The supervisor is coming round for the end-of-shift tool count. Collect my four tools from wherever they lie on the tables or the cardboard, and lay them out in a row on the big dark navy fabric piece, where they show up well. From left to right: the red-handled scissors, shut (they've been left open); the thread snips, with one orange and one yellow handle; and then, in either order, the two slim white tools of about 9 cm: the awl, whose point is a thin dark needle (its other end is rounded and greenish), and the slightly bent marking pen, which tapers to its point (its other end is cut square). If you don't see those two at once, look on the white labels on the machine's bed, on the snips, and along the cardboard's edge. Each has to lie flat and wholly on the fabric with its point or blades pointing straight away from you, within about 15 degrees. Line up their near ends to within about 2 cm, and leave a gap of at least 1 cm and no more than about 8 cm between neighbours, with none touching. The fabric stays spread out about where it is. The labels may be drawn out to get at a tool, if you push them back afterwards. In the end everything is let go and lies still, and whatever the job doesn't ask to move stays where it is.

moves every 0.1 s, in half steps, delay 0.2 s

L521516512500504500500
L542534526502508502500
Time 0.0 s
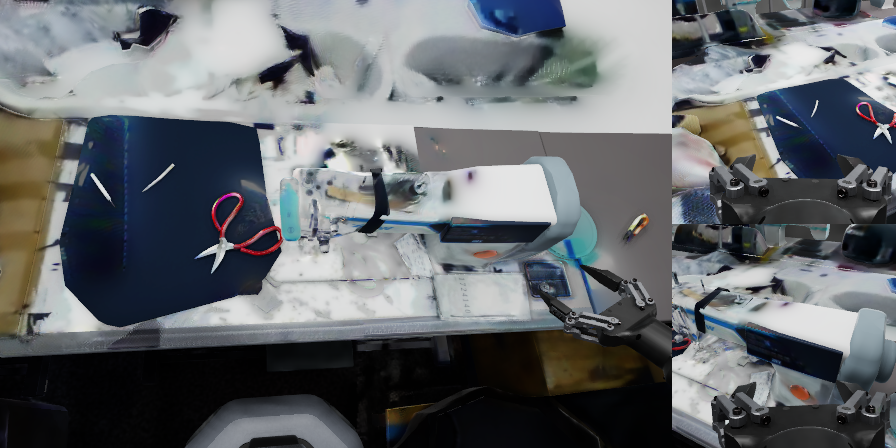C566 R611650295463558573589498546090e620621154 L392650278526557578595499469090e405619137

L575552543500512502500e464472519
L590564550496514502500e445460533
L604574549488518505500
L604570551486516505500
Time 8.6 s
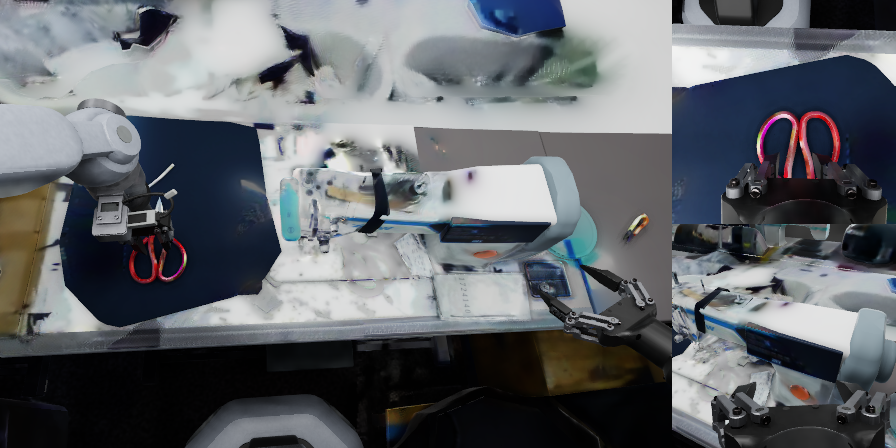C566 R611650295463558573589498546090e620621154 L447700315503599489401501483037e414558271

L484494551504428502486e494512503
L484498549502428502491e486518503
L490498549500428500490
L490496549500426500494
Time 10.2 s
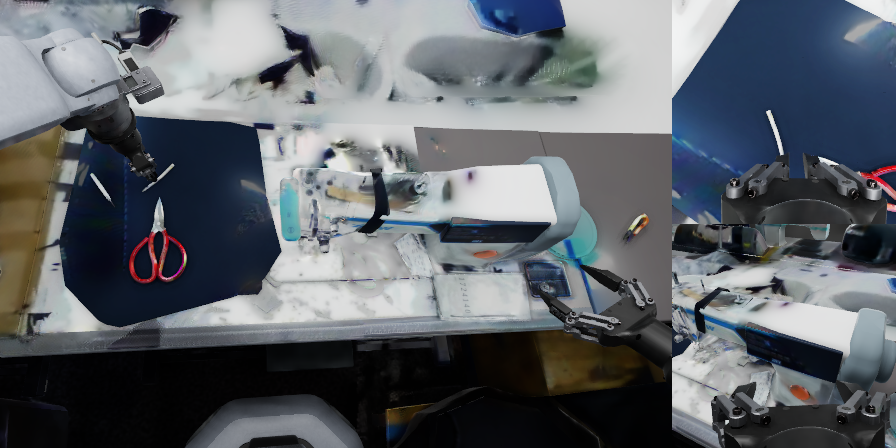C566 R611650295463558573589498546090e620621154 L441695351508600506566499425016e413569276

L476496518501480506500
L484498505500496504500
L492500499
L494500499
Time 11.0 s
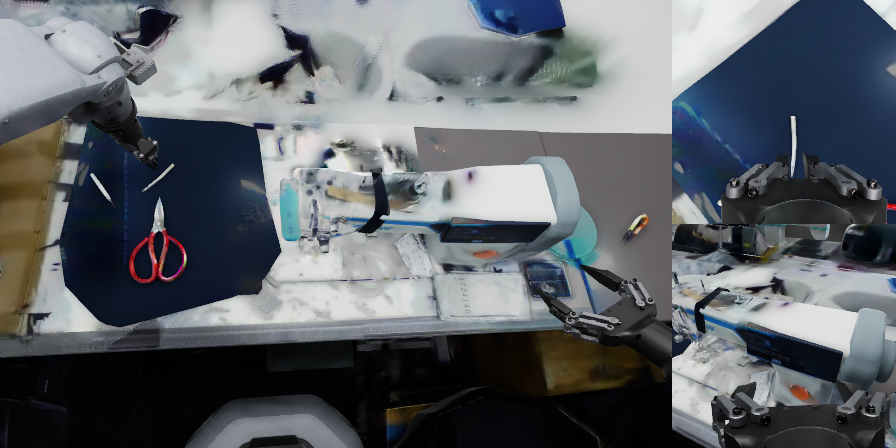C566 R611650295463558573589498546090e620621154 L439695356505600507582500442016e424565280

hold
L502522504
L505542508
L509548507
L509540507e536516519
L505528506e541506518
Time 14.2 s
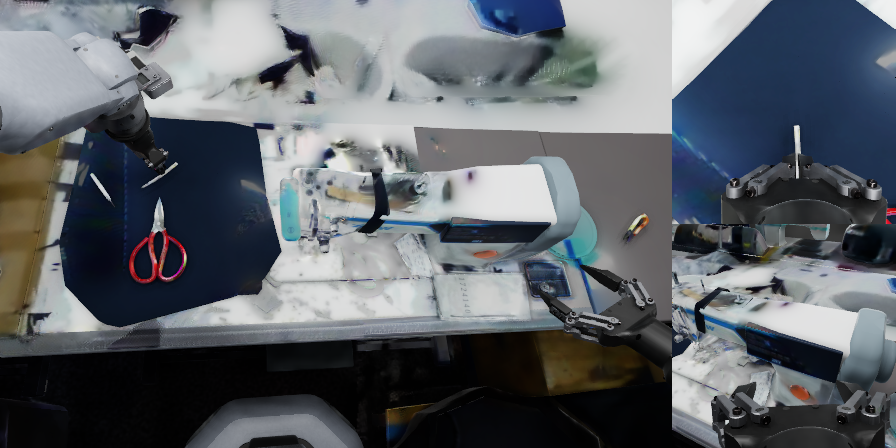C566 R611650295463558573589498546090e620621154 L443700356505600507574501433004e435564283

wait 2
L513488489502520502497
L526476476504540502497
L544472460504558502497
L549476448504568502497e484460475
L553486442502572502497e470472475
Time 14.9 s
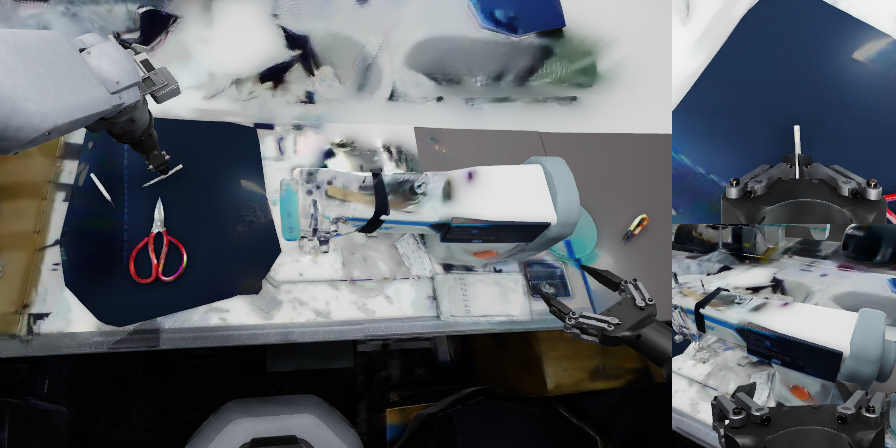C566 R611650295463558573589498546090e620621154 L446697354506599509559504420004e436560282

L561492445502574496497
L563500443504574496497
L555506443504574498497e479492488
L555506443502574498497e471500491
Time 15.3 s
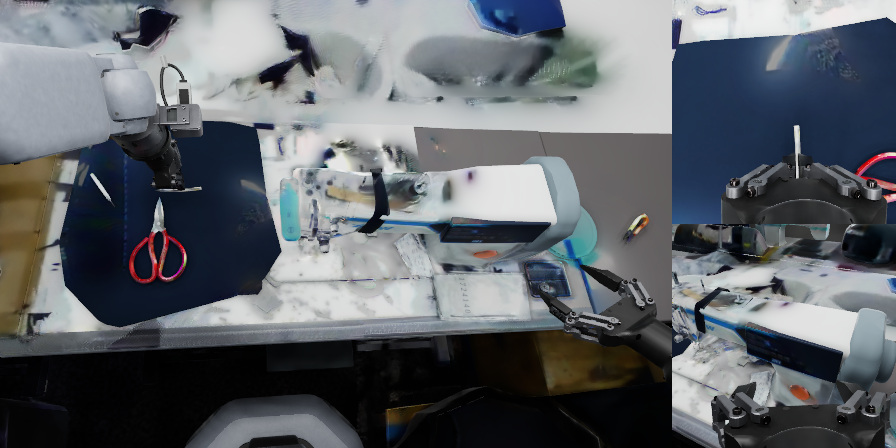C566 R611650295463558573589498546090e620621154 L457695344509599508509507401004e434554277

L561504445502572496497
L561500445504574496497
L557498447504576496497e480502494
L555500447504574496497e468512497
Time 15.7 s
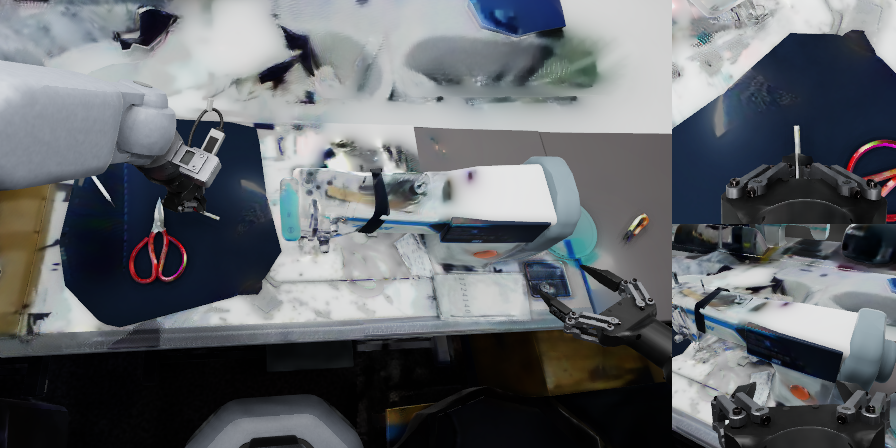C566 R611650295463558573589498546090e620621154 L468696333514599505455511411004e431553276

L561504447503572494497
L561512445503574494497
L557518445503574494497e489528513
L548528450500562496497e476544518
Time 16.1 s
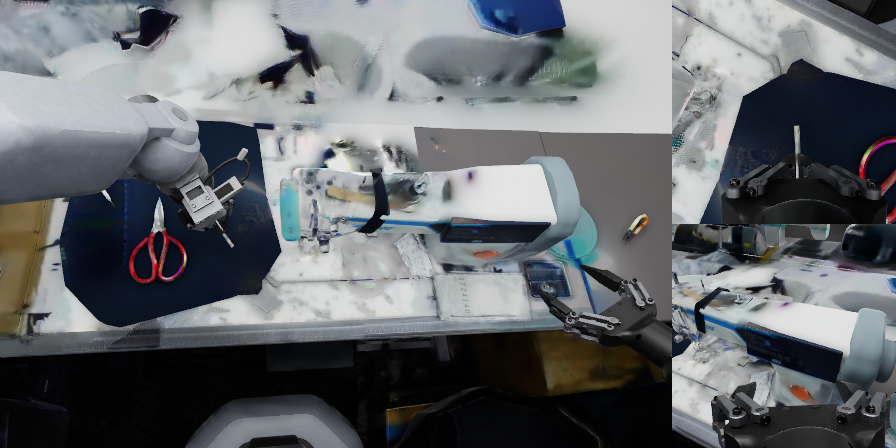C566 R611650295463558573589498546090e620621154 L479696323517599500415515449004e429554276

L546534460499550494497
L530536475498530496497
L515536489500512498497
L506526499e477538510
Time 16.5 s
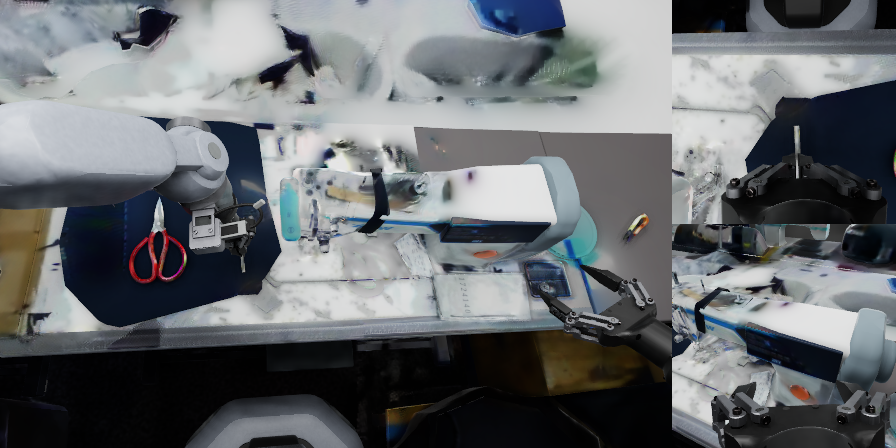C566 R611650295463558573589498546090e620621154 L488702314518598493402517488004e428560279

L504518500e469538505
L506508503500498498514
L504502502500500498512
L502500504500500498509
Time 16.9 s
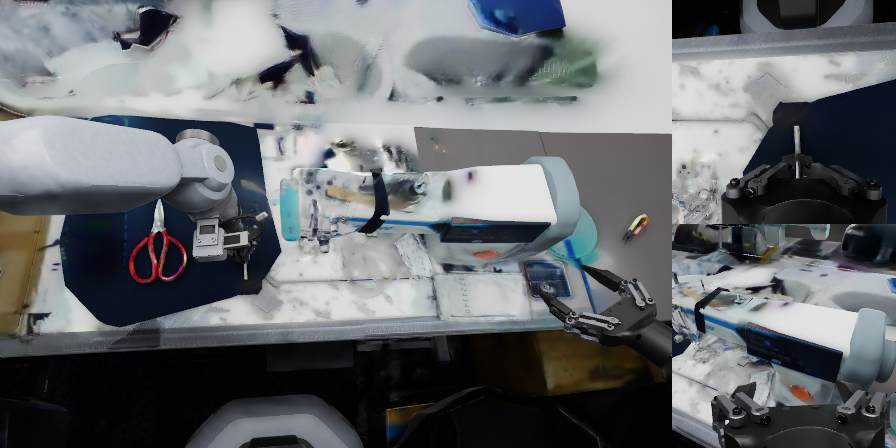C566 R611650295463558573589498546090e620621154 L488707313518598492402517492004e426566281

hold
hold
hold
hold
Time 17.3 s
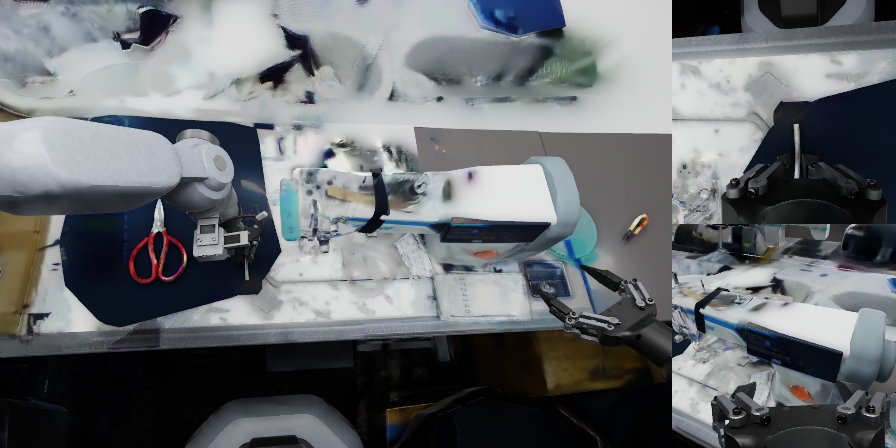C566 R611650295463558573589498546090e620621154 L489707313519598492402518492013e425566281

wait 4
L500480500
L498460500
L483454511502496502500
L464462517502492504500
L429474532499484506500e456496476
L404482546499478508500e446506477
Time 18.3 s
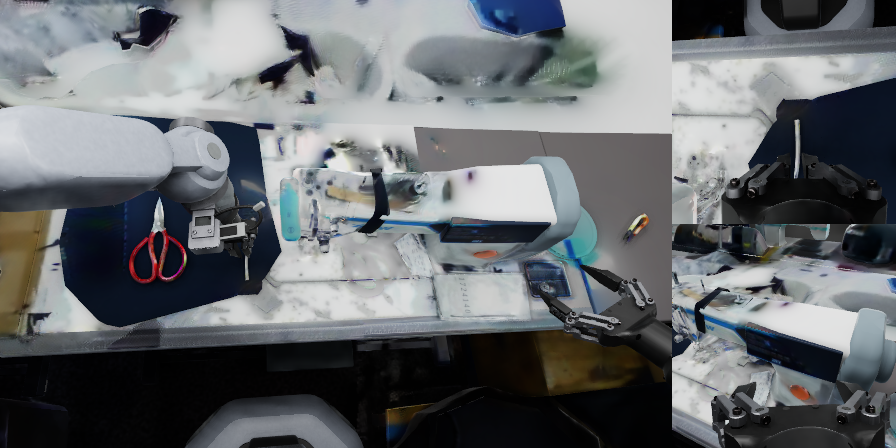C566 R611650295463558573589498546090e620621154 L487700315518598493402517490013e423563278

L393490557499474508505
L391492557499474508505
L384494560499474508500
L382492560499474508500
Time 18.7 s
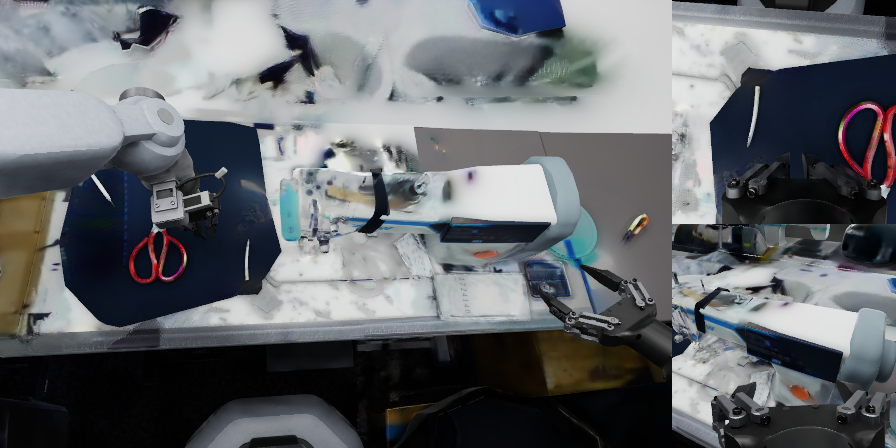C566 R611650295463558573589498546090e620621154 L468697323514599494404512475015e415563274

L382494560499472508500e463526487
L383496558499472508500e463532491
L389496559499474506500
L388492561499474506500
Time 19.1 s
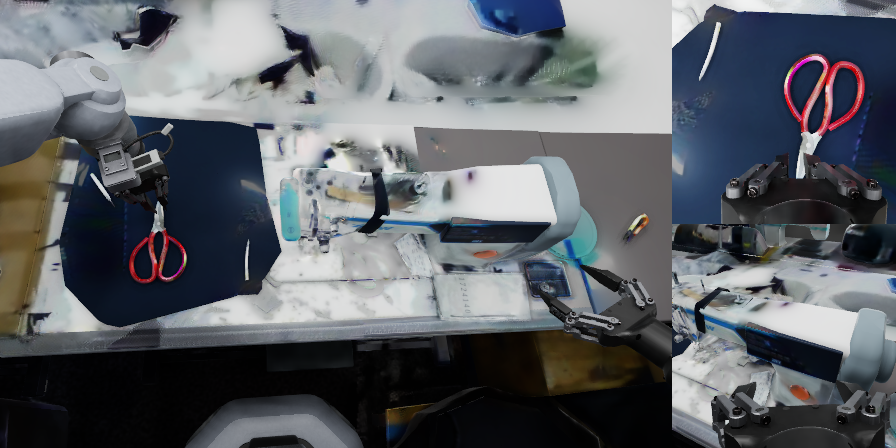C566 R611650295463558573589498546090e620621154 L444696335509599495410506458017e409566272

L385494558499474506500
L385496556499474508500e487542507
L408496546499480506500e487542507
L434496538502484502500
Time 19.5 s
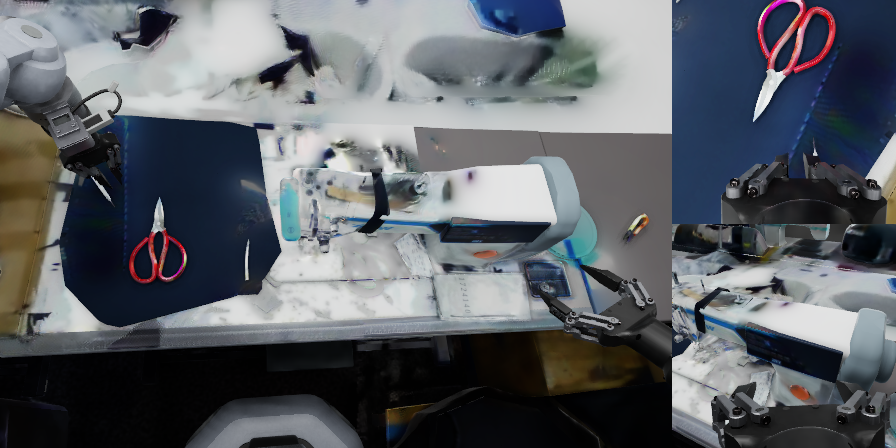C566 R611650295463558573589498546090e620621154 L422695346506600496418502442017e406572273

L468498521502492502500
L489500507
hold
hold
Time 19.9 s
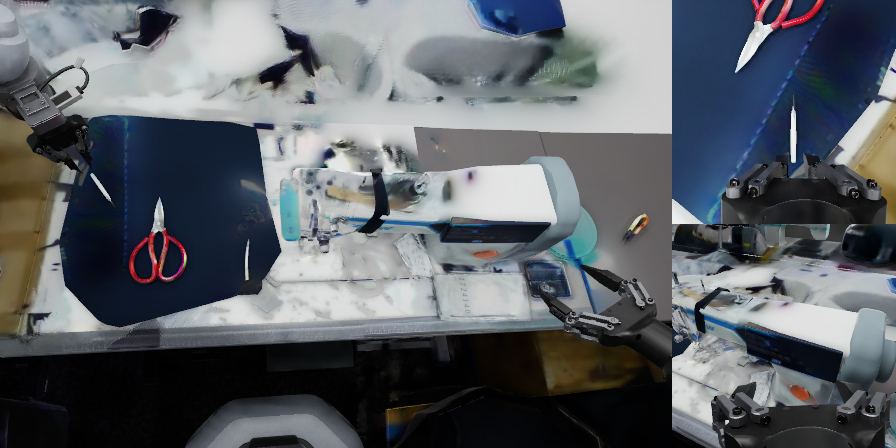C566 R611650295463558573589498546090e620621154 L411694352504600497424501435017e405578274

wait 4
L502522496
L507542493
L507548491
L507542493
L504530496e490526499
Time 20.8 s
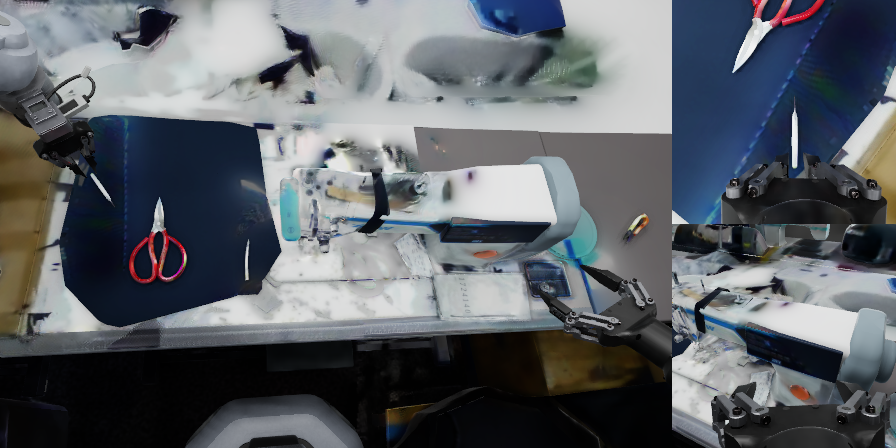C566 R611650295463558573589498546090e620621154 L411699351504600497424501435017e405580275

L502522496e488524497
L504514498
L502510500
L500508500
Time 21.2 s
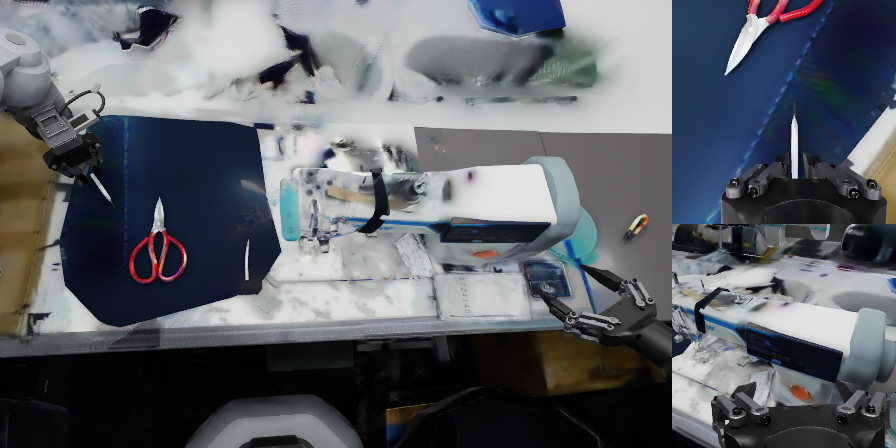C566 R611650295463558573589498546090e620621154 L412705350503600496424500435017e404584275

L500506500
L500506502500498500492
L500506502500498500492
L502504502500500500493e490512495
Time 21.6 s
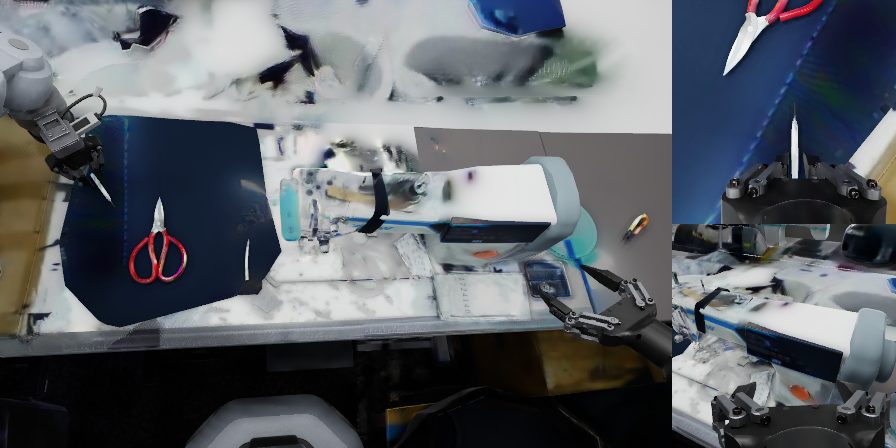C566 R611650295463558573589498546090e620621154 L412707350504600496424500435016e404585275

L502504500e488512495
L502502500502498498490
L500500500500498498491
L498500500500498500494
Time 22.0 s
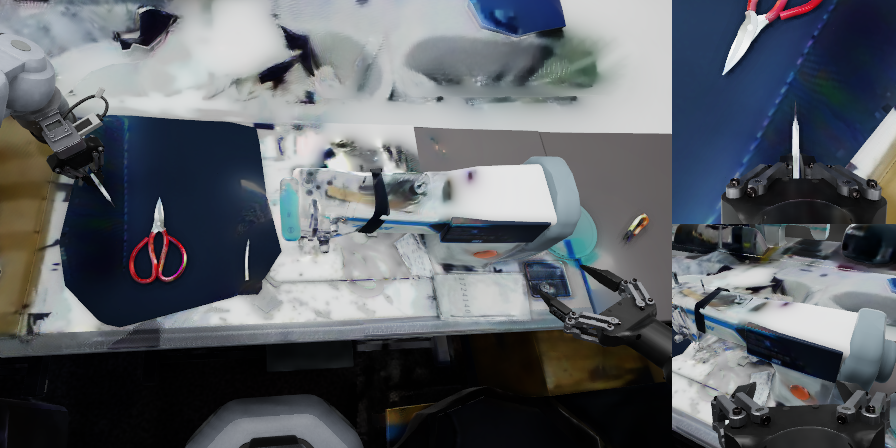C566 R611650295463558573589498546090e620621154 L412708350503600496424500435008e403587275

L498500500500500500494
L500500500500500500494
L502484500
L504470498500498500494
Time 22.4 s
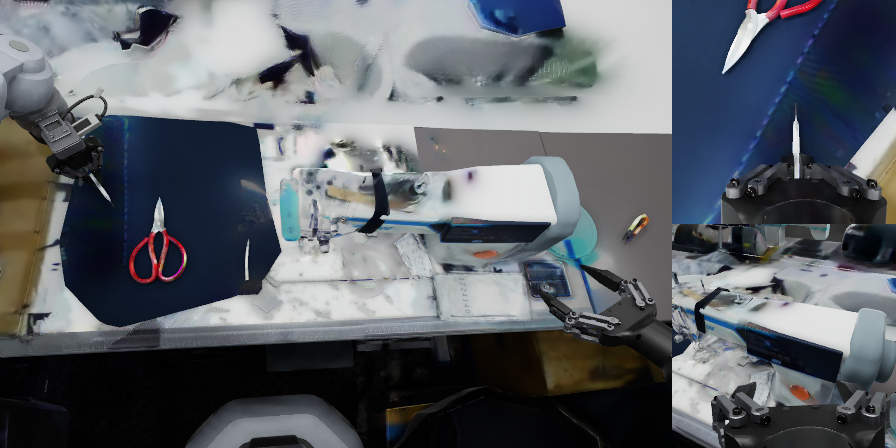C566 R611650295463558573589498546090e620621154 L412708350504600496424500435006e403586275

L512460495500486500494
L521460490500476500494
L517476493500486500494
L506490499
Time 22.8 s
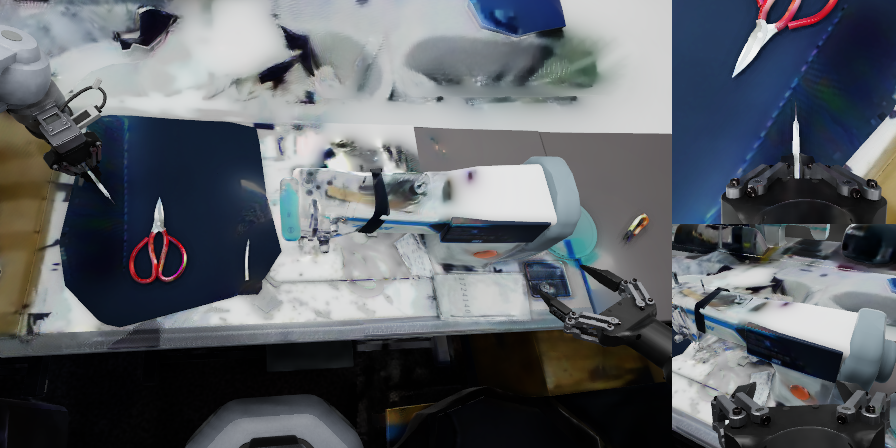C566 R611650295463558573589498546090e620621154 L414702349504600496429500430006e402584273

hold
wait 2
L519488488498480500494
L538478477496460502494
L563478467494444499494
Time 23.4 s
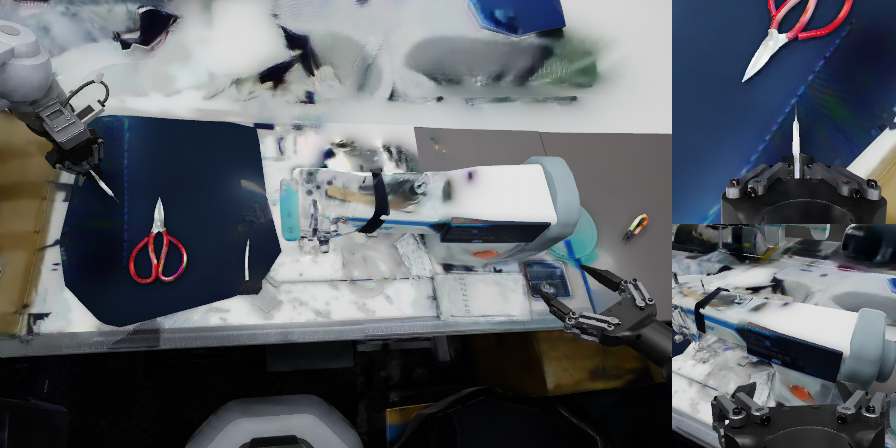C566 R611650295463558573589498546090e620621154 L416700348504600496434499425006e402581272

L578484461494430499494
L580494453494428497494
L582500453494428495494
L582506453494428495494
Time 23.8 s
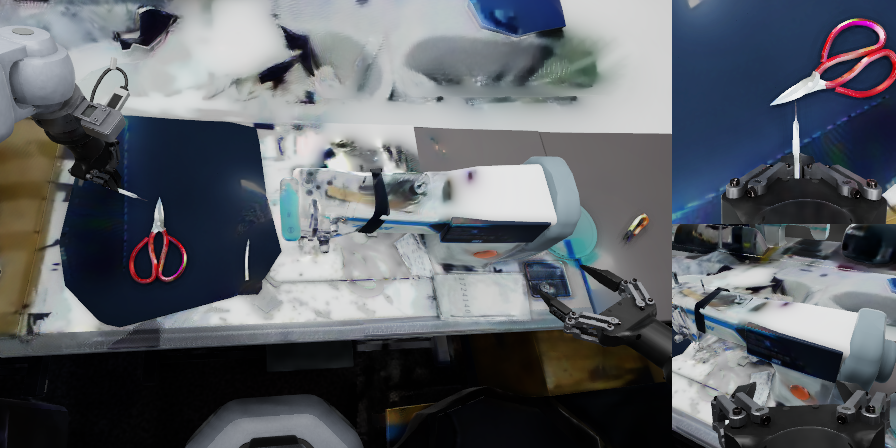C566 R611650295463558573589498546090e620621154 L428696342506600494474496403006e401577270

L584506455495428494494
L582504453495428494494
L580502453493426493494
L582496453493428491494
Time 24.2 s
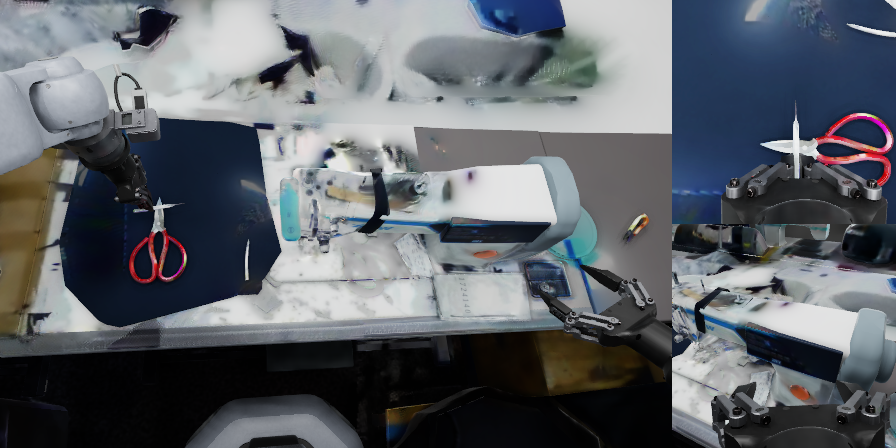C566 R611650295463558573589498546090e620621154 L444697334512599496530493405006e398576268

L570492456492418497494e585384515
L567494450490408497494e558416503
L573496442490400497494e546434498
L582506435488396495494e542450502
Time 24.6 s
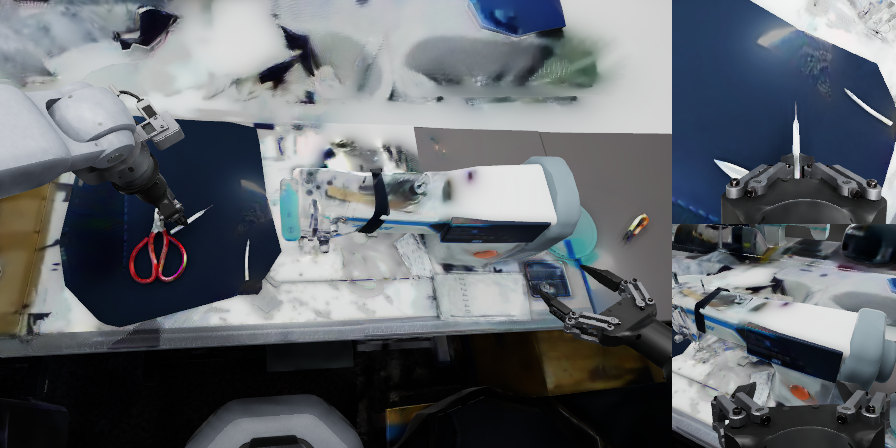C566 R611650295463558573589498546090e620621154 L460696327521598500567485427006e404567269

L585514427486392495494e536470507
L574532428484402497494e523500516
L564546431486416499494
L543550447490456499494
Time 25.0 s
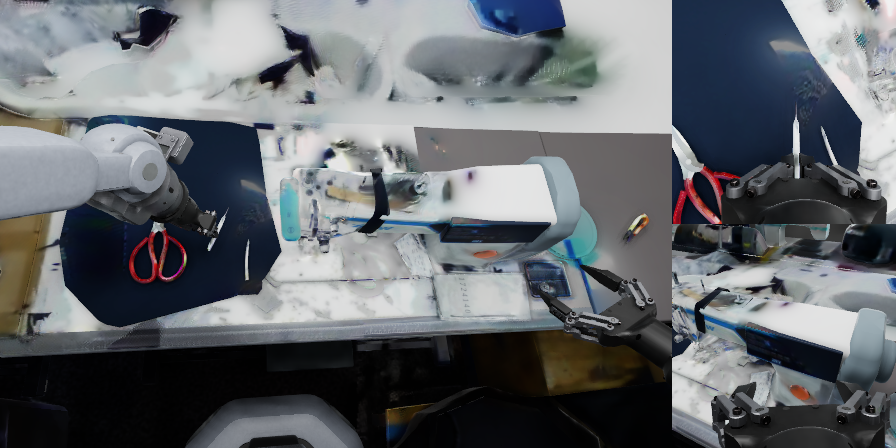C566 R611650295463558573589498546090e620621154 L475697321525596510594478475006e409562269

L531542469493484493494e455590504
L510526497e472562500
L504520502
L502508504500498498514
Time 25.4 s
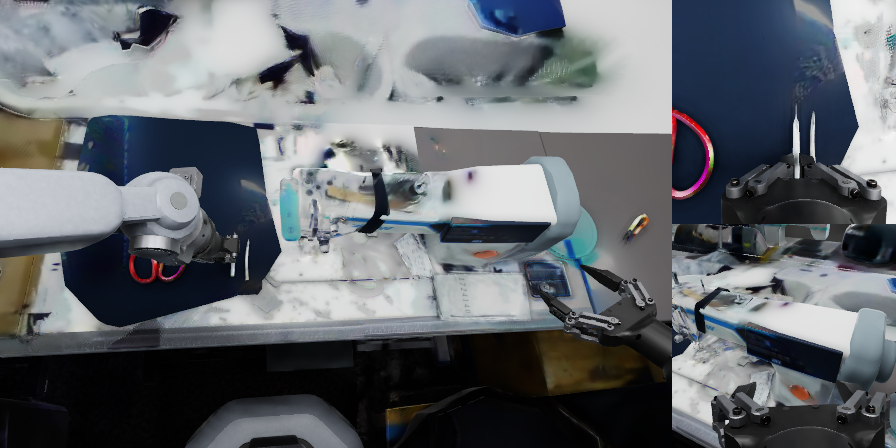C566 R611650295463558573589498546090e620621154 L482705312522597511597477504006e403576271

L500502502502498500509e492512497
L500500504502500500506
hold
hold
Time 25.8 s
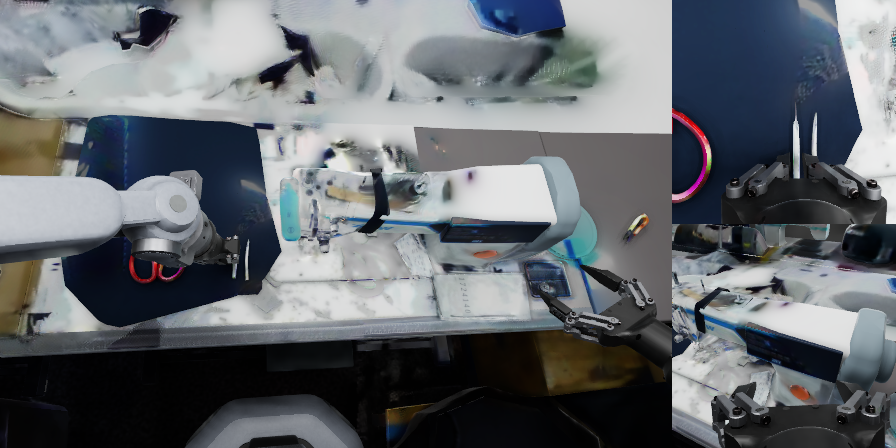C566 R611650295463558573589498546090e620621154 L482707313523597512597477505014e401580271

hold
hold
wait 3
R529514509499492488482 L500478500
R557528519496484476482 L498458500
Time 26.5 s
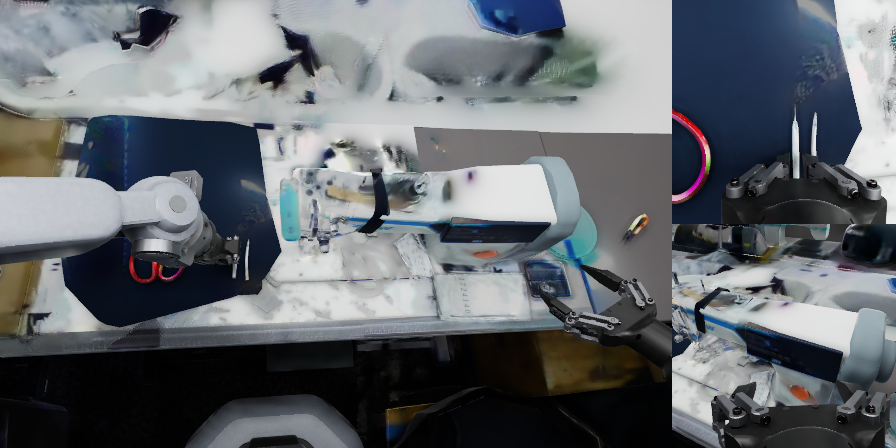C566 R611650295463558573589498546090e621620155 L482707313523597512597476505014e400581271

R592546530493476465468e565432562 L478450500e459502462
R609556538491470459478e570430578 L454458496e442512447
R621562541490470457475 L418468493
R621560545490468457485 L392470491
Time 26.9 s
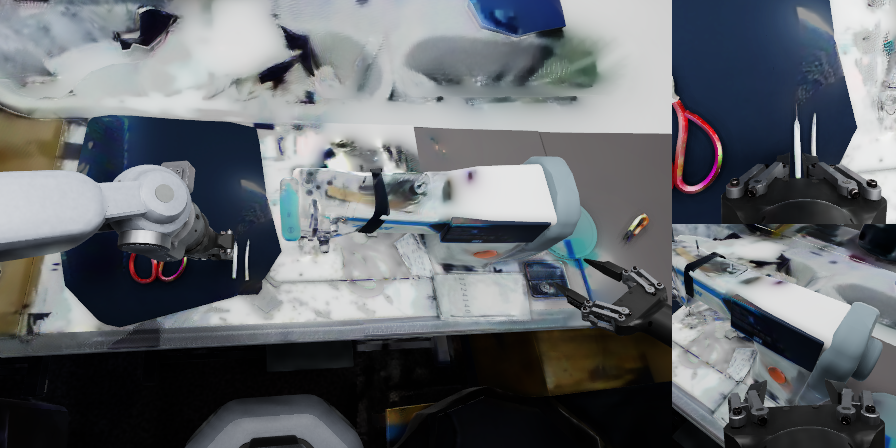C566 R623657300465567566578482560062e630613164 L478700313523597511597477504014e395580265

R618558548490468457487 L374468491
R618556550490468457493 L376462489
R616556552488468457495 L378456493
R616556554486468457500 L378456495
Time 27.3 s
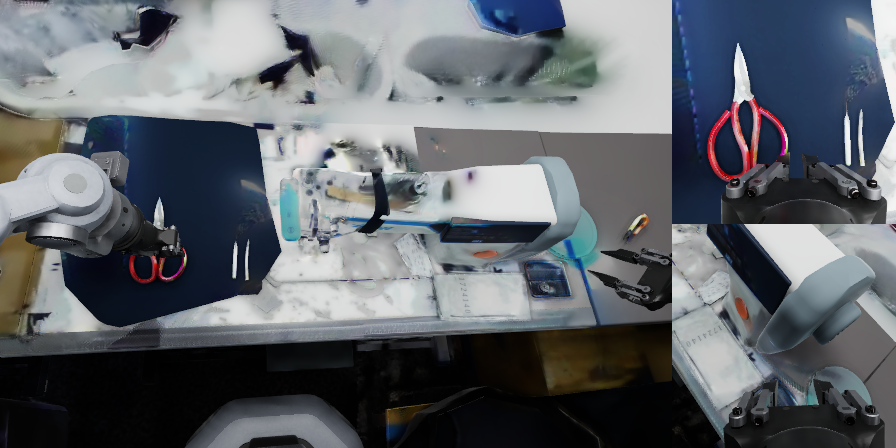C566 R646669309475581553551465578040e641604184 L456694311523597511597477504014e382579248

R616550556482464454500 L378456497
R615546558480464452500 L354454491e591296488
R613542564480462448500 L330454489499496506500e595328488
R613542564481458444500 L324454491499494508500e579382489
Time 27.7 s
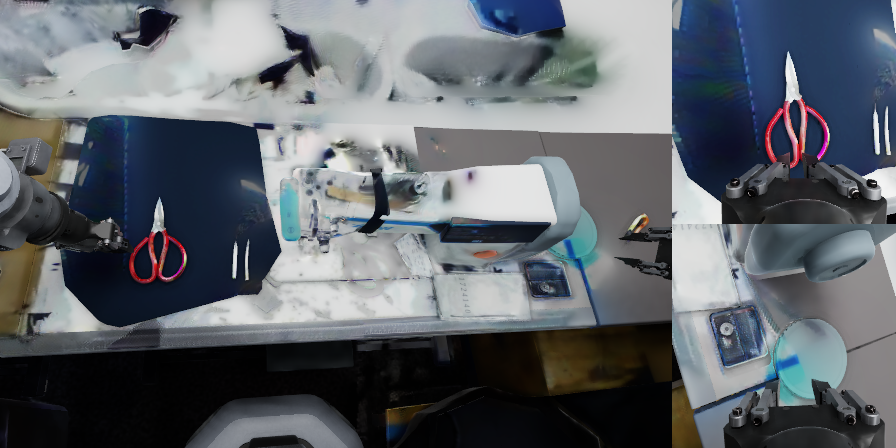C566 R669679321492592539515462592037e646600208 L436686309526596511596473502014e381566235

R609544562483454444500 L362466494499494506500
R607548557483452446500 L402474496
R604558551484452452500 L448486498e531472511
R600564547486450459500 L478492500e538472521
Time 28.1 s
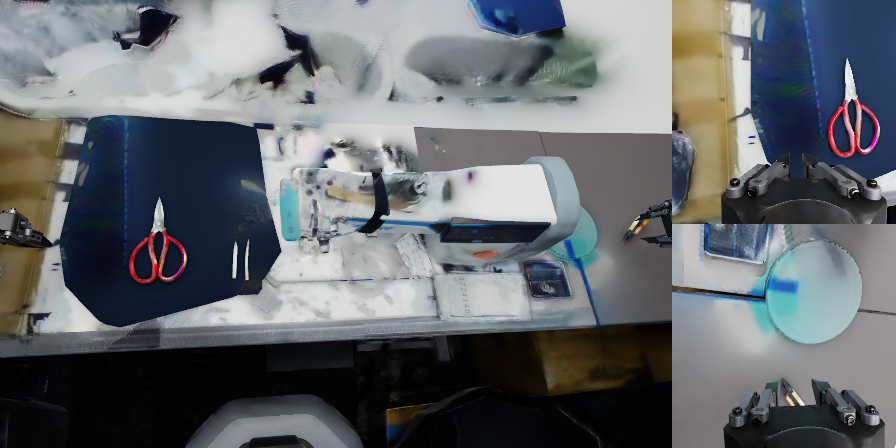C566 R691687336520594529469477592037e644600232 L408678307524596511597475504014e394544234

R586560526486462471500 L496498500
R567552512489474483500
R542526502495488492500e478506546 Le527486518
R521508490e490494519 Le527486518
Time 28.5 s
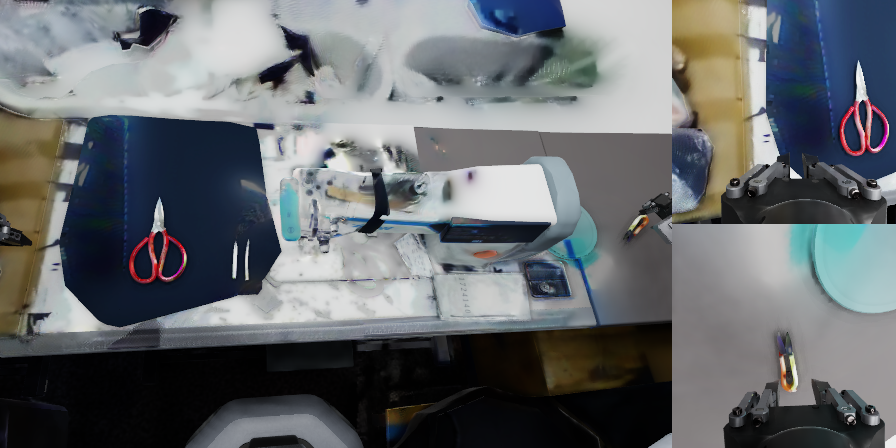C566 R707699346533589531437496577037e639604249 L404677307524597511597476505014e399540237

R512496495 L496502498
hold
hold
hold
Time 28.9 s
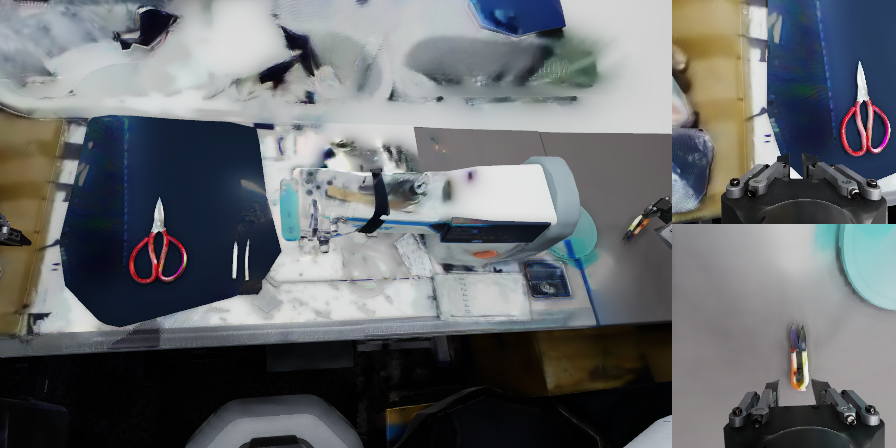C566 R711701346534589530435499576037e637604254 L404677307523597511597476505014e401539238

hold
hold
hold
hold
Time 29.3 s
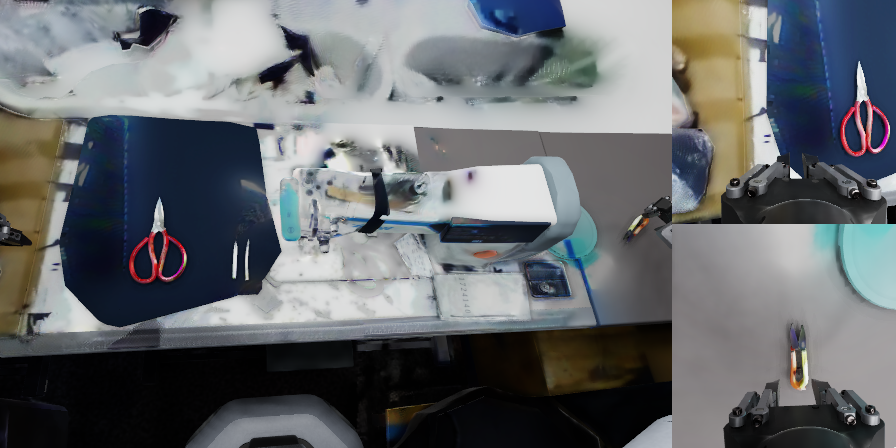C566 R711701346534589531435499576037e636604254 L404677307523597511597476505014e402539239

hold
R500516504500496500500
R499534510500494500500
R501534506
R506526503
R506516501
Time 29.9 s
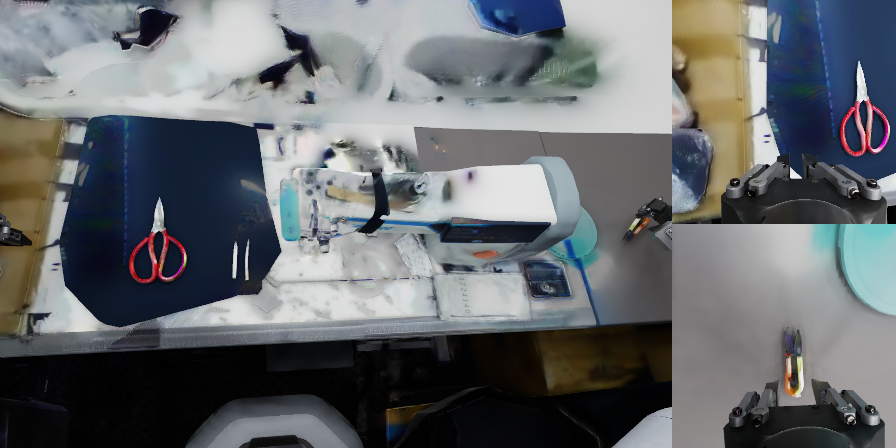C566 R710706348533589532432499574037e635606257 L404677307523597511597476505014e402538239

R504512498e490496517
R504506500e491492515
R508502497
R504500498500498498463
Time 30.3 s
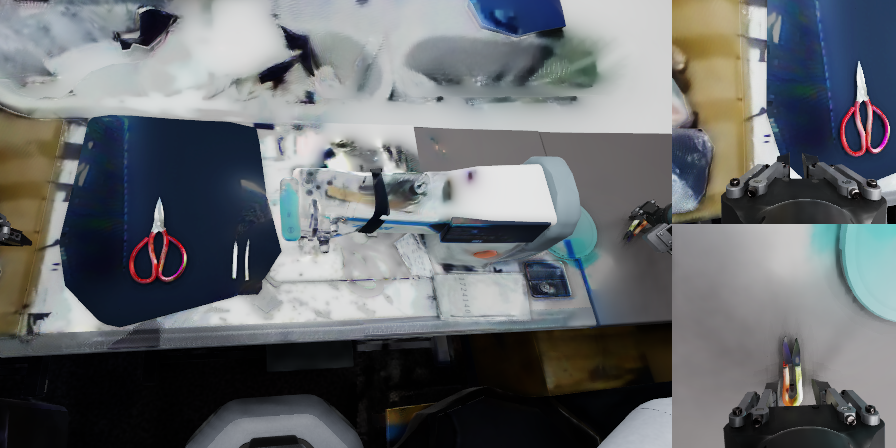C566 R710710348533589532433498574037e633608260 L404677307523597511597476505014e402538239

R502500500500498500463
R500500500500500500476
R502500500500500500482
R498500500500500500482
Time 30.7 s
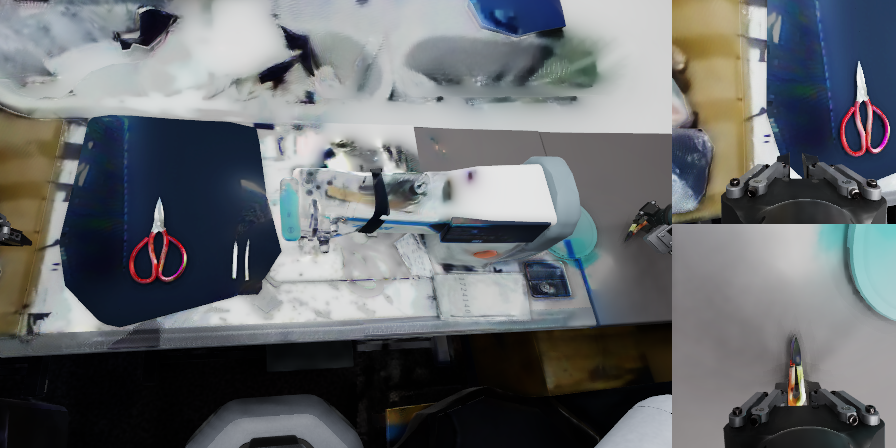C566 R711710348533589532432499573019e632608261 L404677307523597511597476505014e402538239

R500500498500500500482
R498486500
R498470500
R490460495502490502490
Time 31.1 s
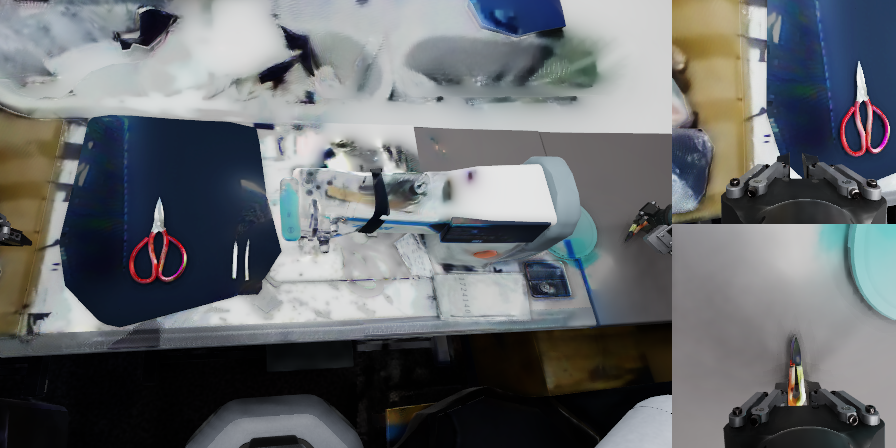C566 R711709348533589532432499573019e633607260 L404677307523597511597476505014e402538239

R481460488502480502490
R487478489500488502490e514462477
R488496501e500482502
R494500503
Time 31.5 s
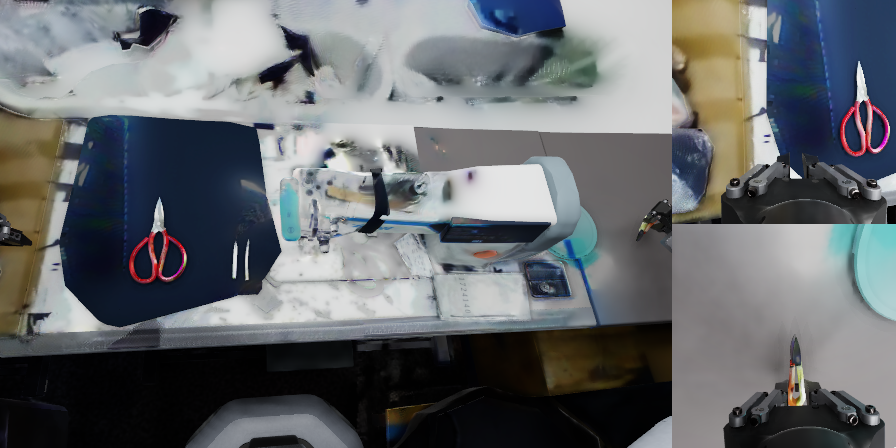C566 R710702346530589535427498568019e637601254 L404677307523597511597476505014e402538239

hold
hold
hold
hold
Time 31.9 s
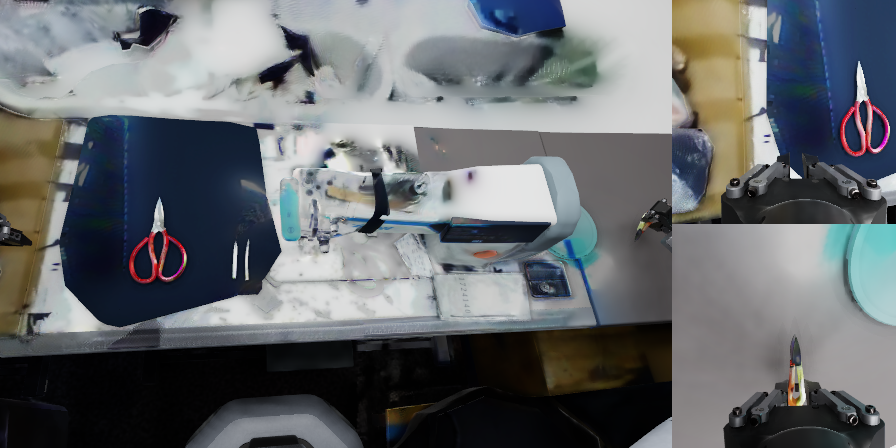C566 R709702346530589535426498567019e637599253 L404677307523597511597476505014e402538239

R483482486502480502490
R464464473503460506490
R440460451503444514490
R416462445500430518490
R407472438498428522490
R405480436496430522490
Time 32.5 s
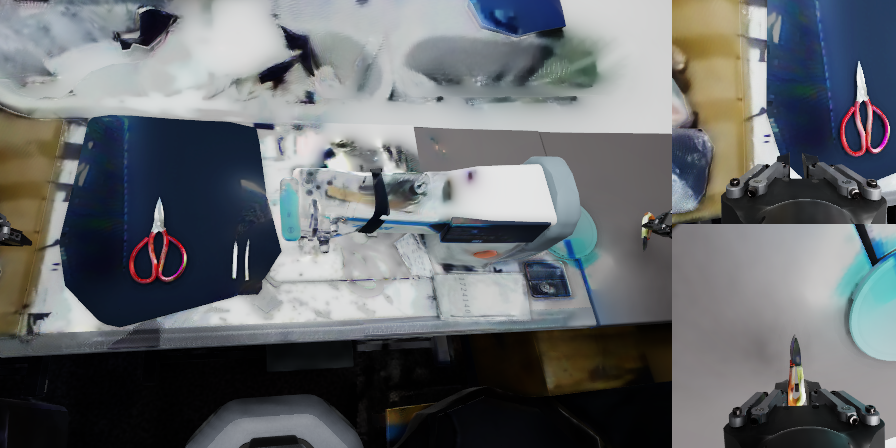C566 R700695338512590542408494539019e642594240 L404677307523597511597476505014e402538239

R401490433492430519490
R396498429488430519490e497480506
R391502432489434513490e498480500
R391506434491438507490
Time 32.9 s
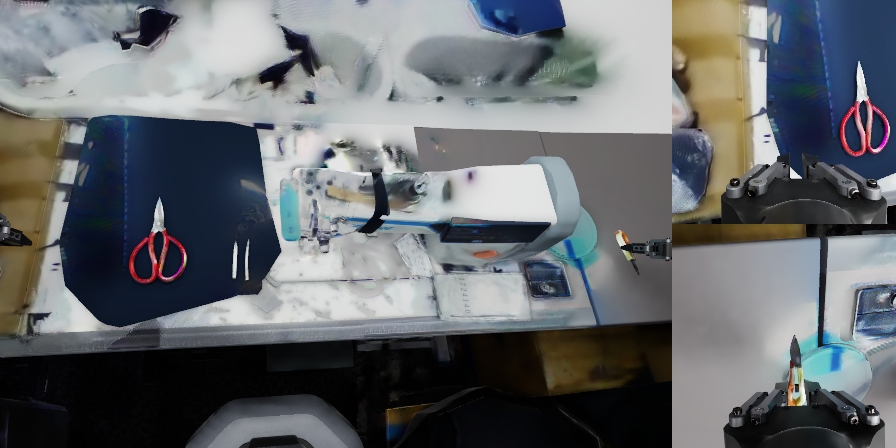C566 R679692324476591534403479486018e645594230 L404677307523597511597476505014e402538239

R372508447497442508490
R367508454501446506490
R358502468509450507490
R356500473514454505490
